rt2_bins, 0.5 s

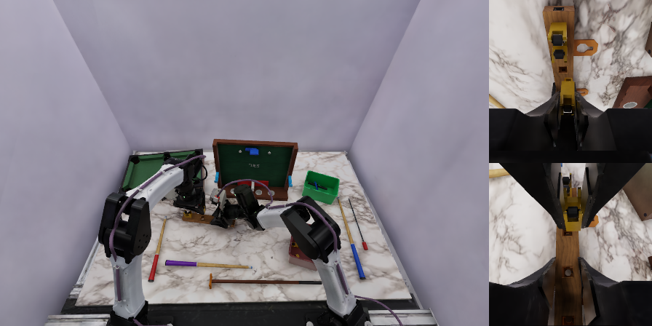R 362 107 24, 15 91 -37, 99 -16 1, 32. L 377 152 70, 1 0 -100, 99 -16 1, 16. Camera -96 -5 840, 68 -2 -73, -2 -100 1

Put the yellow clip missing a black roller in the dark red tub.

0 128 128 128 129 127 129 255 128 128 127 128 128 128 255
